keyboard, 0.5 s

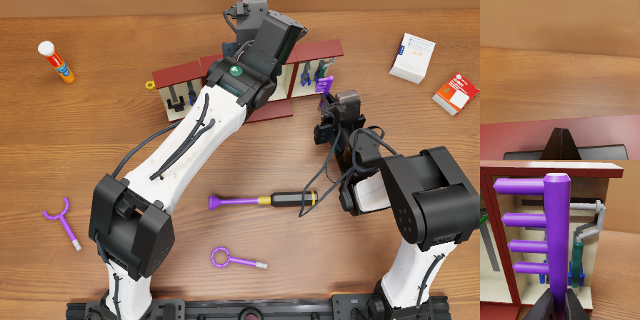R 189 808 419, -23 15 96, 97 -1 24, 10. L 15 667 461, -7 62 78, 100 0 9, 0. Camera 919, 0 95 32, 100 0 0

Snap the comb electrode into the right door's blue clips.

R> a4 f27 w15 k3 l1 x10
